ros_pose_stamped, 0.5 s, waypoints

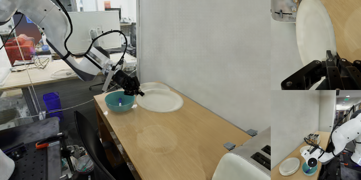R 604 168 125, 49 -73 -48, -26 40 -88, 7. Camera 266 -456 514, 39 80 -46, 90 -44 -1
pose: {position: {x: 0.6037, y: 0.1683, z: 0.1252}, orientation: {x: -0.249, y: 0.822, z: -0.491, w: 0.147}}
gripper: {position: 0.0071}

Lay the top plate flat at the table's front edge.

pose: {position: {x: 0.5452, y: 0.0157, z: 0.0854}, orientation: {x: -0.135, y: 0.857, z: -0.492, w: 0.075}}
gripper: {position: 0.0003}
